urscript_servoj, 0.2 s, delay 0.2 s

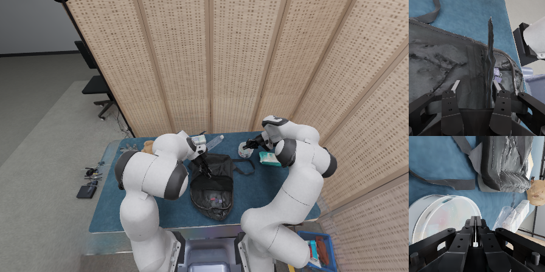R joints -34 41 20 -101 37 114 92, 603 -271 94, -4 76 -64, -3 64 77, 1. L joints -61 13 44 -136 -55 115 62, 373 -1 137, -38 -54 -75, -91 5 42, 44. Camera -114 -11 1091, 64 3 -77, 1 -100 -3
servoj([-0.5969, 0.7164, 0.3426, -1.7543, 0.6510, 1.9956, 1.6007]) # right
rq_move(251) # right
servoj([-1.0686, 0.2297, 0.7757, -2.3753, -0.9513, 2.0036, 1.0779]) # left
rq_move(124) # left

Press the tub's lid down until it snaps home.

servoj([-0.5940, 0.7341, 0.3411, -1.7456, 0.6482, 2.0038, 1.5945]) # right
rq_move(255) # right
